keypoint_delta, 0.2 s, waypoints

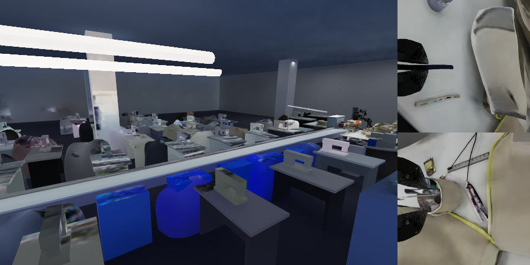R 5728 1215 6428, -35 90 -26, 61 1 -79, 36. L 6332 1301 6972, -8 68 -73, -99 0 11, 8. Camera 1355, 0 21 98, 100 0 0

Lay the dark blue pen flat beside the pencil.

R512522500488488491465487504 L500514499509500499492500501
